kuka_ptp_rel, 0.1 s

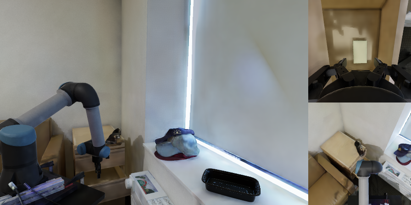R joints -180 -26 104 -168 -90 37, 566 138 -212, 1 0 -100, -60 -80 -1, 78. Camera -382 -807 506, 88 45 -13, 46 -89 2

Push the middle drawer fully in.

PTP_REL {A1 0.01, A2 0.17, A3 -0.08, A4 -0.08, A5 0.00, A6 0.02}
GRIP(78.5)
